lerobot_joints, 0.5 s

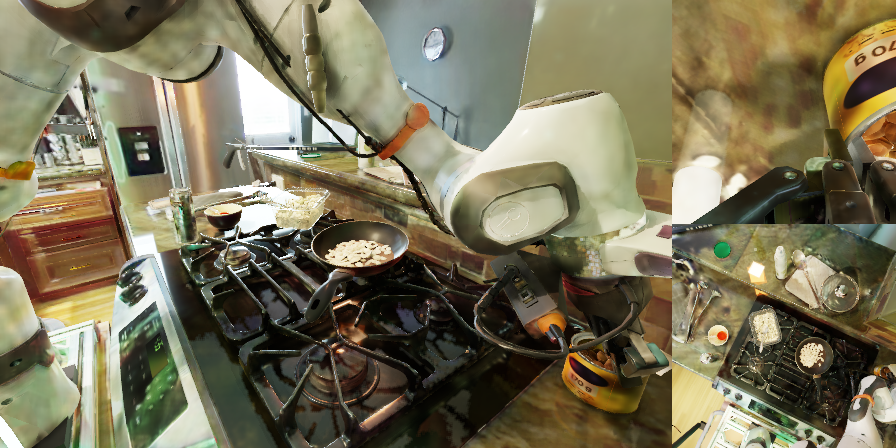R joints -26 42 -10 -88 7 154 5, 657 -470 60, 30 -29 -91, 69 72 0, 5. Camera 197 -540 373, 50 79 -35, 84 -54 -1
{"j1.pos": -26.4, "j2.pos": 42.4, "j3.pos": -10.3, "j4.pos": -88.3, "j5.pos": 7.0, "j6.pos": 154.5, "j7.pos": 5.3, "grip.pos": 6}

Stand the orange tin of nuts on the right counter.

{"j1.pos": -26.4, "j2.pos": 42.3, "j3.pos": -10.3, "j4.pos": -88.4, "j5.pos": 6.9, "j6.pos": 154.6, "j7.pos": 5.0, "grip.pos": 29}
